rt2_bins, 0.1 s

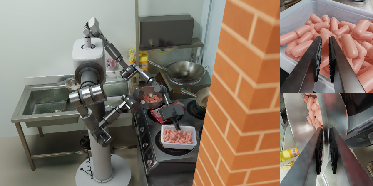R 375 94 103, 51 61 -61, -39 -47 -79, 8. L 576 -237 82, 21 -81 -55, -97 -25 1, 9. Camera 116 -1552 1328, 11 82 -56, 99 -14 0

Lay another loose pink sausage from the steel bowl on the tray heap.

0 128 128 128 128 128 128 245 127 126 130 127 128 129 171
